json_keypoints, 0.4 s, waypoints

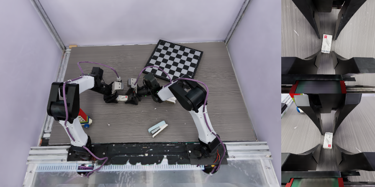R 313 109 18, -2 96 -27, 100 1 -1, 52. L 314 165 18, 1 -70 -71, -100 -2 0, 41. Camera -176 -5 948, 48 3 -87, -1 -100 -4
{"right": {"points": [315.4, -7.0, 50.3, 277.6, 108.1, 18.5, 349.3, 109.1, 17.7]}, "left": {"points": [312.8, 249.3, 103.8, 283.8, 164.3, 18.6, 344.6, 165.5, 18.4]}}

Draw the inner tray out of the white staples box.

{"right": {"points": [315.2, -7.0, 50.4, 277.7, 108.1, 18.4, 349.2, 109.0, 17.7]}, "left": {"points": [313.2, 250.3, 105.5, 283.6, 165.8, 19.8, 345.5, 167.3, 19.3]}}
